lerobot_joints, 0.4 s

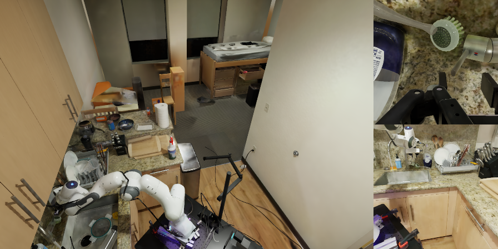R joints 29 46 11 -76 2 157 -17, 696 547 316, 40 45 -80, -76 65 0, 45. Camera -483 492 1614, 50 -63 -59, -79 -62 0
{"j1.pos": 29.1, "j2.pos": 45.7, "j3.pos": 11.2, "j4.pos": -75.6, "j5.pos": 1.9, "j6.pos": 157.3, "j7.pos": -17.5, "grip.pos": 51}

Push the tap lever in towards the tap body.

{"j1.pos": 31.4, "j2.pos": 58.3, "j3.pos": 10.3, "j4.pos": -59.2, "j5.pos": 0.9, "j6.pos": 154.2, "j7.pos": -16.7, "grip.pos": 51}
